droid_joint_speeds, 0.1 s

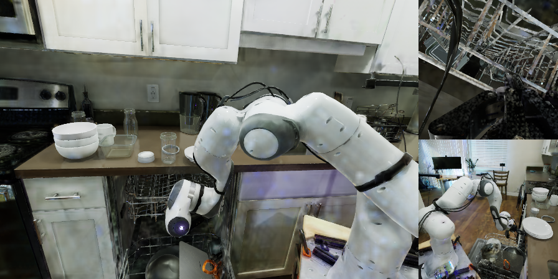R joints 14 56 -13 -100 -106 132 130, 696 -130 -192, 55 -74 -39, 59 67 -45, 0. Camera 224 544 419, 40 -85 -34, -89 -44 6

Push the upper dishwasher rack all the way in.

[-0.03, 0.02, -0.01, 0.04, -0.02, 0.03, -0.01, 1.00]
